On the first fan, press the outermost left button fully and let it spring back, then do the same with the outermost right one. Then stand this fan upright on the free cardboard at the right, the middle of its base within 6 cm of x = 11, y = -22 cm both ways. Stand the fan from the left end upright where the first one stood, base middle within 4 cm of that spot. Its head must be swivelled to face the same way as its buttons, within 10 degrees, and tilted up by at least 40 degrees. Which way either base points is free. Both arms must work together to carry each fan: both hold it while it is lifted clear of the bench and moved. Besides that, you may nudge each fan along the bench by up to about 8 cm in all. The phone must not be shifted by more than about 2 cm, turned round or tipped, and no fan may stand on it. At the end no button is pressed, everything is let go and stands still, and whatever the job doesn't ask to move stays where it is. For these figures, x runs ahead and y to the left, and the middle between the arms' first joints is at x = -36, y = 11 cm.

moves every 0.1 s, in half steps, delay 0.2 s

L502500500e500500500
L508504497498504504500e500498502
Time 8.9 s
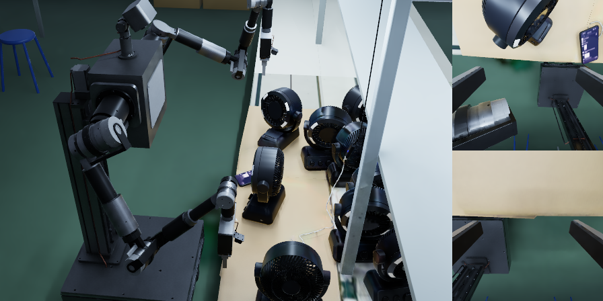C534 R495806537497600502490501400082e434792533 L538732735498600501492501400082e515733771

L517508492495508507500e500496504
L527514489493510507500e499496508
L535516488491512507500e499494510
L541518489491514507500e499492510
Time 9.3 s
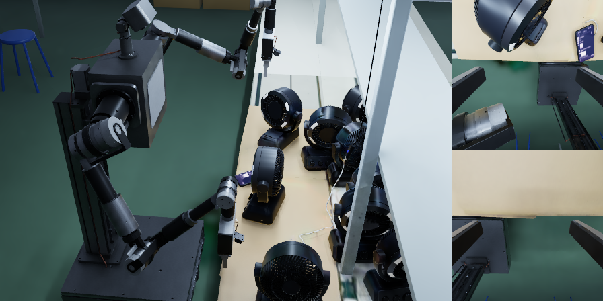C534 R495806537497600502490501400082e434792533 L541733733496600497487496401082e515732772

L549522490489516507500e499490512
L556528494487516508500e500488514
L562532499486516504500e498488516
L567534504486516502500e498488516
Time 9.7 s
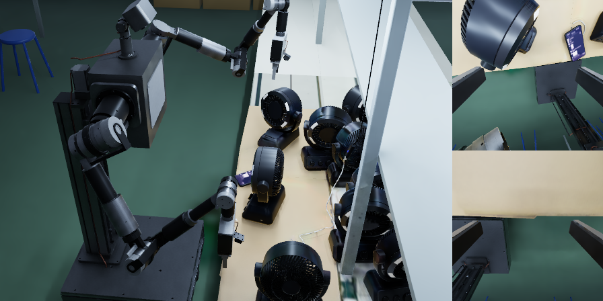C534 R495806537497600502490501400082e434792533 L551737730491599488476486404082e514731775

L568538512486516500500e498488516
L571542518488516497500e498488516
L571544526490514497500e498486516
L568546532489512495500e498488514
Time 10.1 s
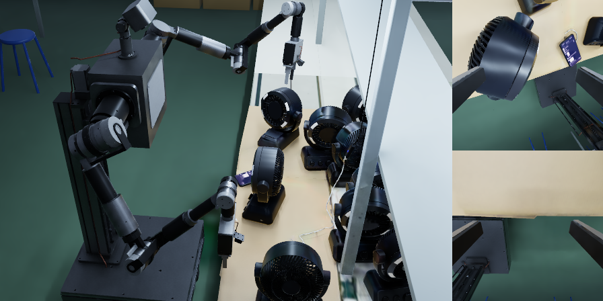C534 R495806537497600502490501400082e434792533 L567744730490597478463476410082e514728778

L563546539491510493500e498492514
L557544542495510493500e498490514
L549540541497510492500e499490512
L539536538497508494500e499492510
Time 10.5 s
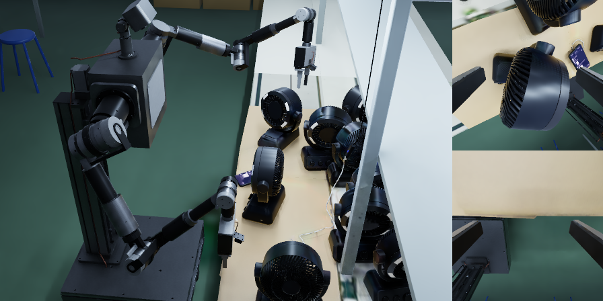C534 R495806537497600502490501400082e434792533 L582753737494596471453472417082e514726782

L530532535498506496500e499494508
L519522528500504498500e499496506
L510514515e500498502
L500508504e500500500
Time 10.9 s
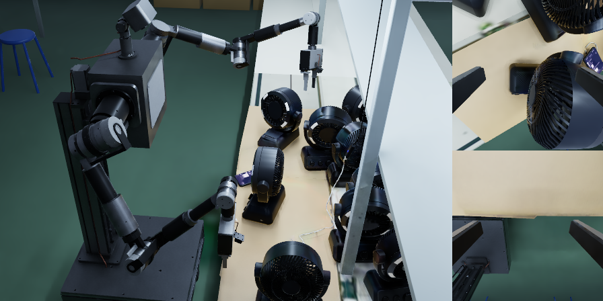C534 R495806537497600502490501400082e434792533 L591760745497595469447473420082e513724784

L498504500
L498504502
L496504500
L496504500
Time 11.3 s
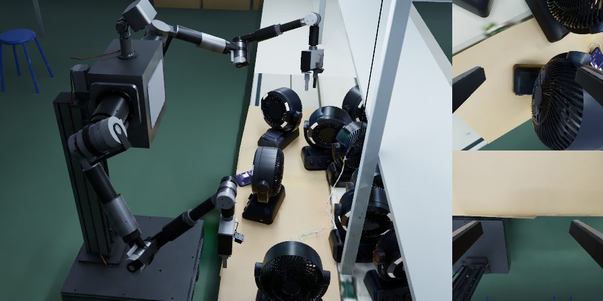C534 R495806537497600502490501400082e434792533 L592761747498595470446473420082e513723784

L498504500
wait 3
L494512499500502498460
L489522495500500498460
L489526495500500500460
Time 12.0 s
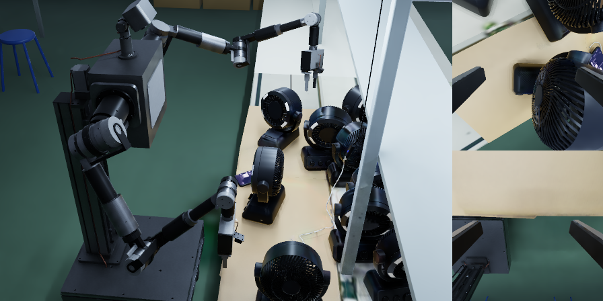C534 R495806537497600502490501400082e434792533 L592761747498595470446473420069e513724784

L491524495500500502460
L489524495500500502475
L489524493500500500492
L487526493
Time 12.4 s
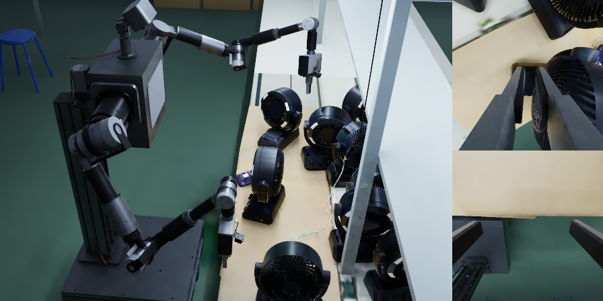C534 R495806537497600502490501400082e434792533 L590766745497595470446473420005e511728785

L487522493
L485516490e491528495
L482512486e491528493
L482512482
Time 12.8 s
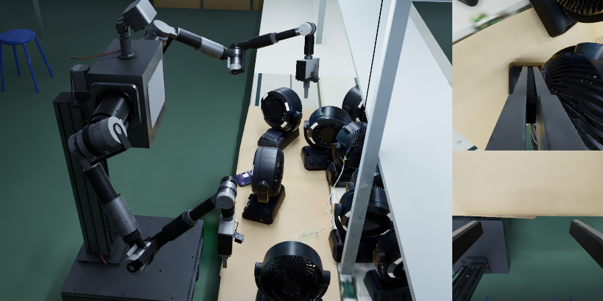C534 R495806537497600502490501400082e434792533 L587771744498595470446474420000e509733786

L484512486
L488508481500502502500
L489504477500504504500
L491500473501504506500
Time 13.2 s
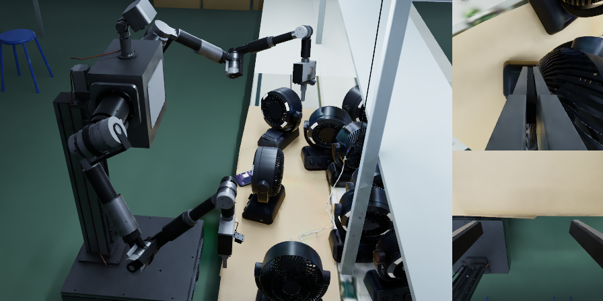C534 R495806537497600502490501400082e434792533 L584773741498595470446474420000e508738786

L493500477
L495500476502504504500
L495500474503508508500
L495498470503508508500
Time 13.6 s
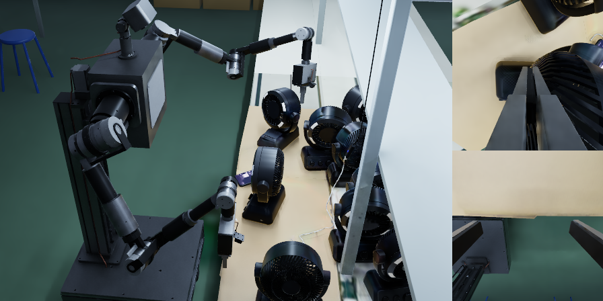C534 R495806537497600502490501400082e434792533 L582773736494595471445472421000e509737782

L497498474503506506500
L493500475503506506500
L489500475503506508500
L489498473503506508500
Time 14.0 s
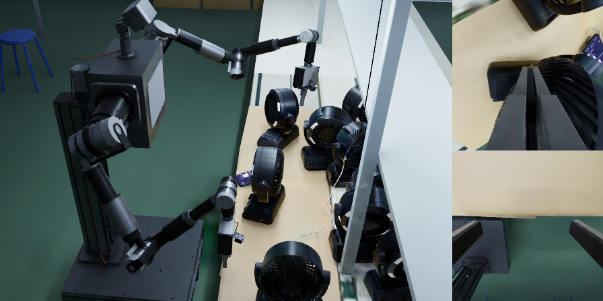C534 R495806537497600502490501400082e434792533 L581773731488596473442471423000e512735777

L491498477505506505500
L489500477505506505500
L485500478505506505500
L483500478507506505500e505506471
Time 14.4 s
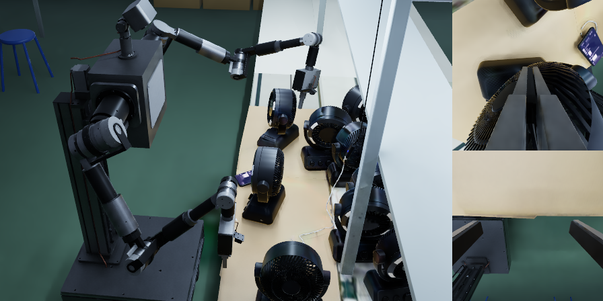C534 R495806537497600502490501400082e434792533 L578774725481595478440470425000e515733771

L484500480504506504500e505506471
L481500478504506504500
L480500482506506503500
L480500484506506503500
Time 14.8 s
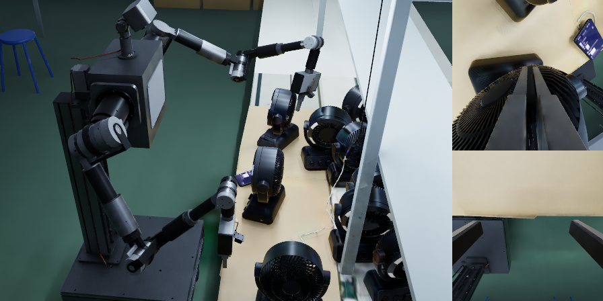C534 R495806537497600502490501400082e434792533 L575773721477596482438471427000e516733767

L480500484506506503500
L478500486506506503500
L477500489506506503500
L477500489506506503500
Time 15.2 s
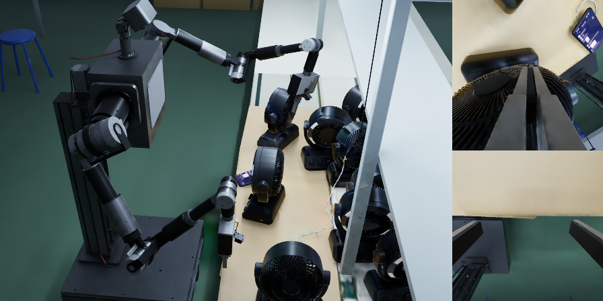C534 R495806537497600502490501400082e434792533 L570773718473596489435473429000e516734764

L479500488506506501500e498514480
L487500493e498512484
L498502496
L505492493
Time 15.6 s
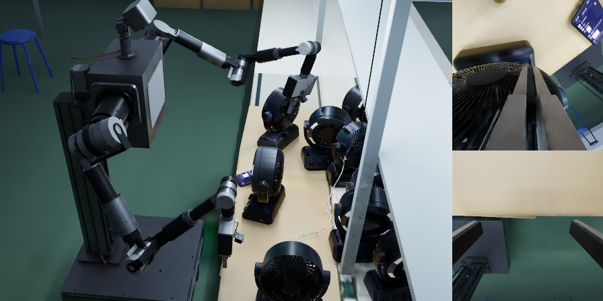C534 R495806537497600502490501400082e434792533 L565773716472596494433476430000e516735761

L508482485
L508480483
L507484487
L499484488500500500540
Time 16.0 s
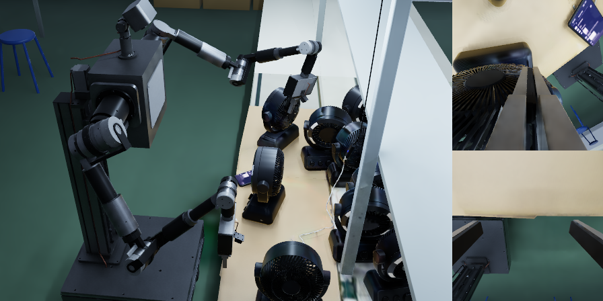C534 R495806537497600502490501400082e434792533 L566771714471596494433475430000e517734759

L492482485500500500540
L492480483500500500540
L494486487500500500540e500504480
L492486487500500500524e499508478
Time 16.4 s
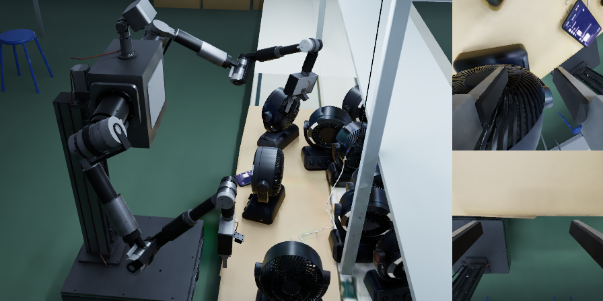C534 R495806537497600502490501400082e434792533 L565768711471596494433475430058e517732756

L488482483498500500506
L488482483
L490488487
L490488487
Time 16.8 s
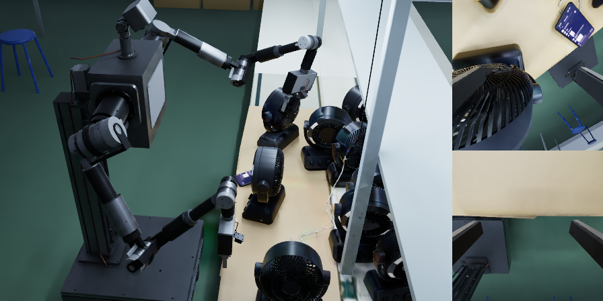C534 R495806537497600502490501400082e434792533 L564764708471596494433475430082e518733753

L488484485
L488482483
L490486487
L495494495e498504486
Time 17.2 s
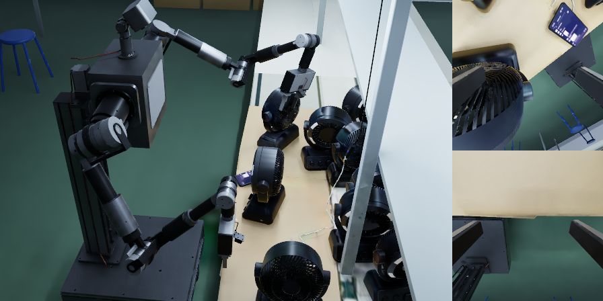C534 R495806537497600502490501400082e434792533 L561761705471596494433475430082e518733751

Le499506488
hold
hold
hold
